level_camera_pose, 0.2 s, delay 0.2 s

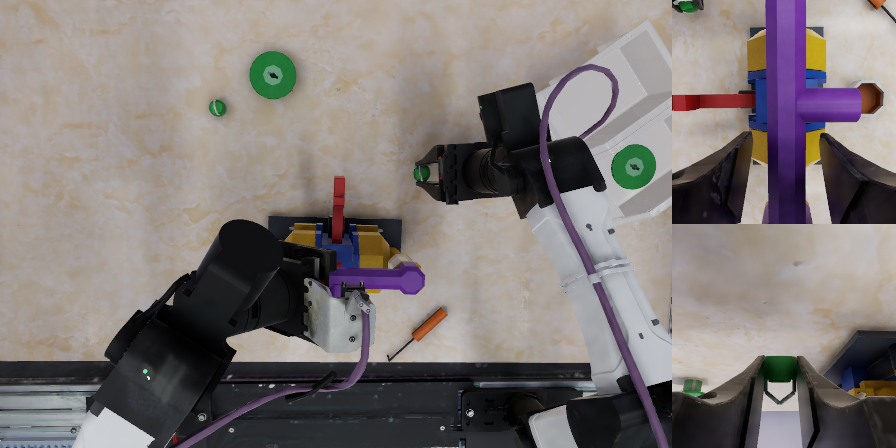R 156 733 -8, -23 97 -3, 5 -2 -100, 25. L -9 590 -131, 70 71 -1, -2 1 -100, 52. Camera 783, 3 99 -11, 100 -3 0
R539683248477597497505498400025 L498647217570571499498501400052

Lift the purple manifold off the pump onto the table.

R537685250473596497504498400000
